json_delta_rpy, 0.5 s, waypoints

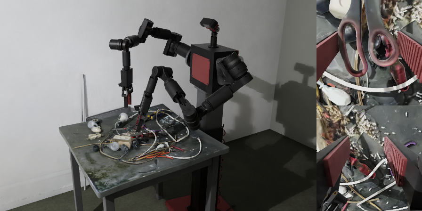R 499 -10 206, 0 0 -100, -59 -80 0, 44. L 482 139 108, 26 -17 -95, -26 -96 10, 70. Camera 939 1739 850, -32 -88 -34, -94 34 0

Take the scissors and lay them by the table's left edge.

{"right": {"position": {"x": 0.1, "y": -0.2, "z": 0.0}, "rotation": {"roll": 0.2, "pitch": 0.0, "yaw": 0.1}, "grip": 0.53}, "left": {"position": {"x": 23.4, "y": 250.4, "z": -43.7}, "rotation": {"roll": 3.7, "pitch": -1.4, "yaw": 23.9}, "grip": 0.70}}
